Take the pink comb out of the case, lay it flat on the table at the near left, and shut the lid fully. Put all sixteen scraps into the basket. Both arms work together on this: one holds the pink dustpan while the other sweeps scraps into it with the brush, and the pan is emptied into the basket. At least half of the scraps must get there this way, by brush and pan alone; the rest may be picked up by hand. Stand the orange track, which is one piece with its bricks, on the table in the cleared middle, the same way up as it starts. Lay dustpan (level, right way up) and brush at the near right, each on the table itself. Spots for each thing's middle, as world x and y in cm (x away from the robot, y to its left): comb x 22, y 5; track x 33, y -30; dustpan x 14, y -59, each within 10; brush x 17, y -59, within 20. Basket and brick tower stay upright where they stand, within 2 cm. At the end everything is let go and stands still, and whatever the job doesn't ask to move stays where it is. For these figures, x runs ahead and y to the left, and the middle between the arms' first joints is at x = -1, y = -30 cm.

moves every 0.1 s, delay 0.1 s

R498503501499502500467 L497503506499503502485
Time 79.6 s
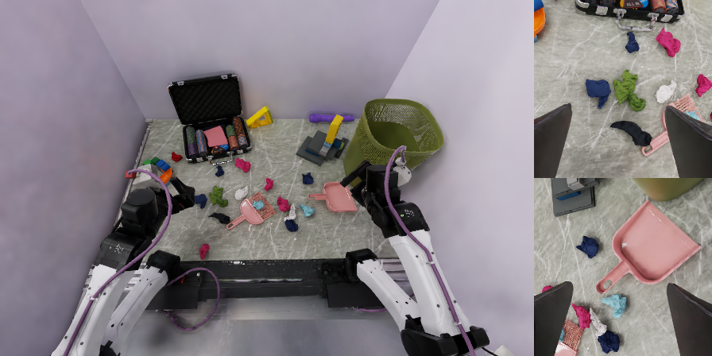C559 R576661342523559577575540447089 L432661335502541591594467513088

R497505502497503501467 L495506512497505503485
R496507503496505501476 L492509519496508505489
R498507503496508500500 L494509524496511506500
R497506505496511500500 L495510531496518508500
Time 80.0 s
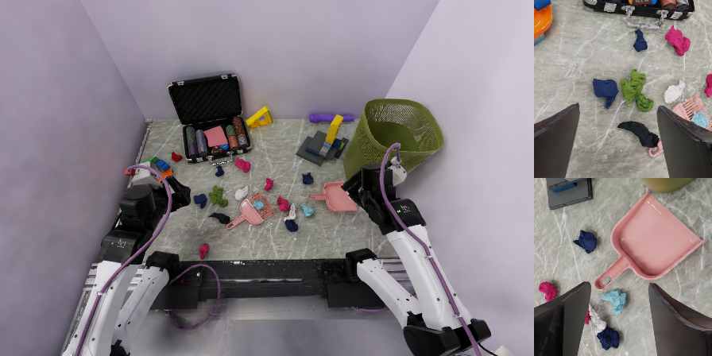C559 R574664342522564574575537446056 L429664337501545589594470515074

R497506506496513501500 L494509537496522509500
R500501506499513501500 L496504532499520508500
R500498507499515501500 L496499535500521508500
R498498508499516501500 L494491539503523509500
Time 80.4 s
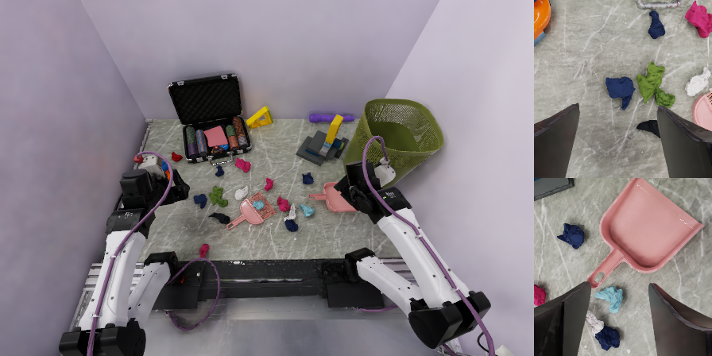C559 R571671343527571565571531437056 L426674345509559580597476507074

R497497508499515501500 L491485540505520509500
R497502508498516500500 L487488544504521510500
R497504507497517500500 L487494543502522510500
R498500508498516500500 L487492539503520510500
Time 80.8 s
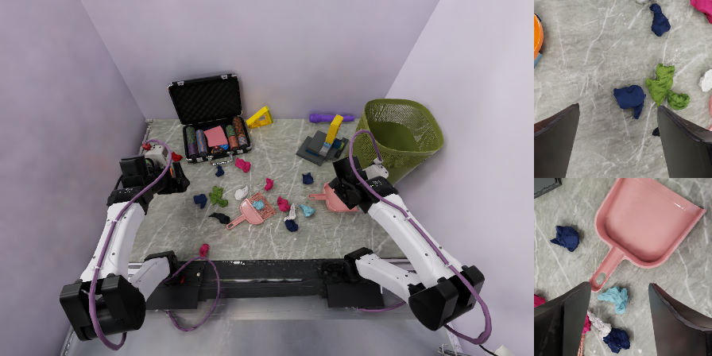C559 R568675345532575557564527428056 L423678354519565574598481492074

R497502509497517500500 L485492541503520510500
R496503508496517500500 L485496541502521510500
R497502507497515500500 L485496537501519509500
R496504507496515499500 L484501536499519509500
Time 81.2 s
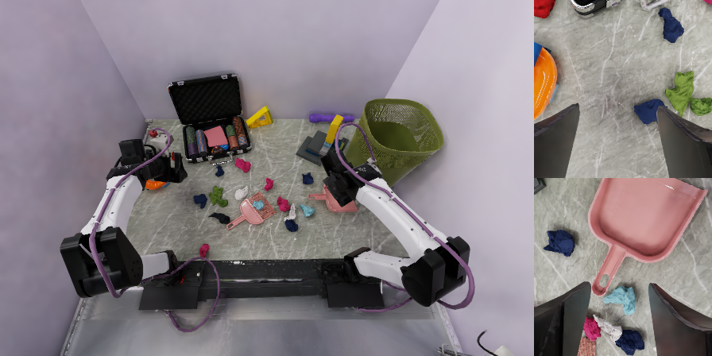C559 R565679347538580546554522419056 L418680366525570567597488477074

R496505506496516499500 L484504534497520509500
R496503506496515499500 L486502531497518508500
R494505506495515499500 L484505532496519508500
R494506505494515500500 L484507530494520508500
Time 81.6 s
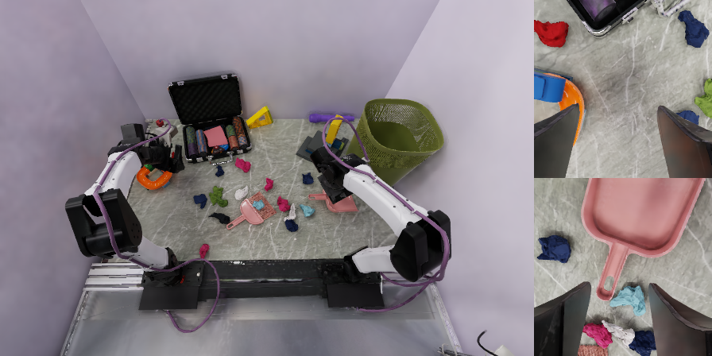C559 R562683349543583535543515411056 L414684377529575559593494462074

R494504504495513500500 L485505528495518507500
R493506502494513501500 L484508528494518507500
R492506500493513501500 L484511526493519507500
R493504500494511501500 L484508524493517506500
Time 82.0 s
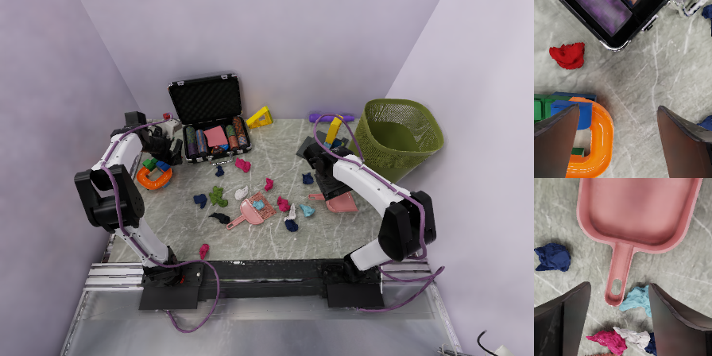C559 R560687352546585525532510406056 L409687388531581549586498448074

R493504500494510500500 L484509523493517507500
R496502498495508500500 L486509516492515506500
R496499498496507500500 L486507515492514506500
R497498497497506500500 L488506511493512506500
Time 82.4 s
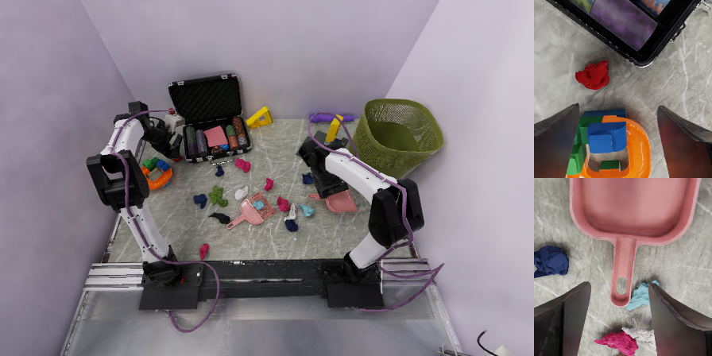C559 R558690353547587517524506403056 L405691398533586540577500437074

R498497497497505499500 L490506505493511505500
R499497497497504499500 L493505501493509504500
R499496497497503499500 L494502502495508503500
R499496497497503499500 L495502501495507502500
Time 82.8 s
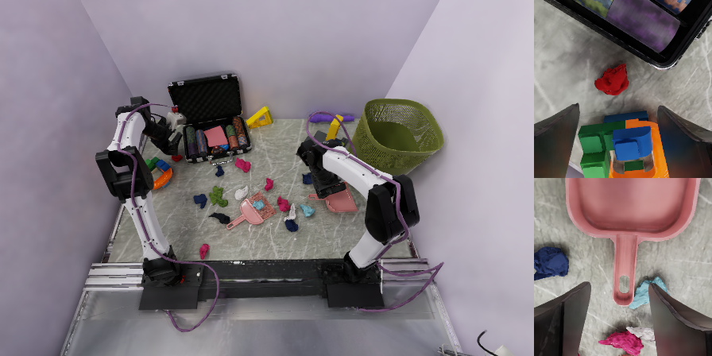C559 R557692354547587513520504402056 L402694403532589534572501430074

R499496497497503499500 L496502501495507502500
R500496497497503499500 L497502501496506502500
R500496496497503499500 L497502501496506502500
R501496496497503499500 L498502498496505501500
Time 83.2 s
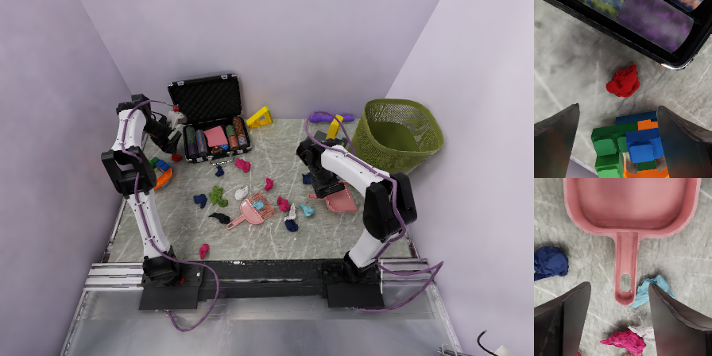C559 R556692354547588511519503402056 L400695405531590530569501427074

R501495497498502498500 L499500498497504501500
R501494497498502498500 L500499495497503500500
R502494496498502498500 L501498494497503500500
R502493496 L501497496
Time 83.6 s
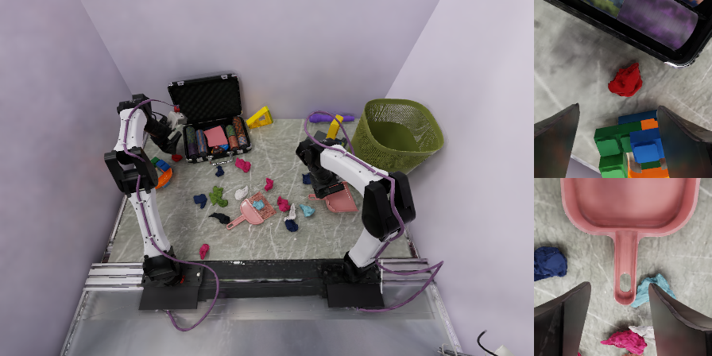C559 R556693354546588510517502402056 L399696406531591528567500426074

R502494496 L501498497
R502495496 L501499497
R502497497 L501500498
R501499497
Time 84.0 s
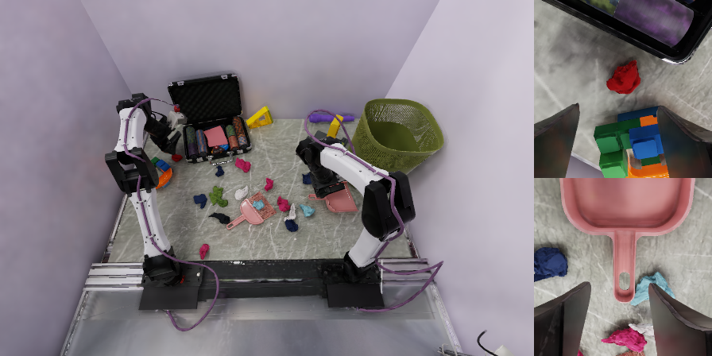C559 R556691353547588508516501401056 L399695405531592526566499425074

hold
hold
hold
R500500502
